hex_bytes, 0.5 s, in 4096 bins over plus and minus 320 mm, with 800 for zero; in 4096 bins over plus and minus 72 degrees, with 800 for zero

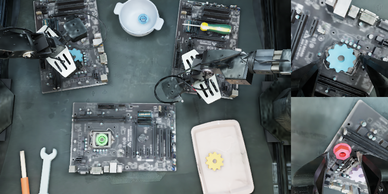R 185 842 200, 7 100 0, -42 3 90, 47. L -197 836 280, 29 94 19, 59 -2 -81, 67. Camera 865, 3 98 19, 100 -3 0

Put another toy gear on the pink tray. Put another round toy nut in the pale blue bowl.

8028067FE800800800FFF8028028038018037FFCDE
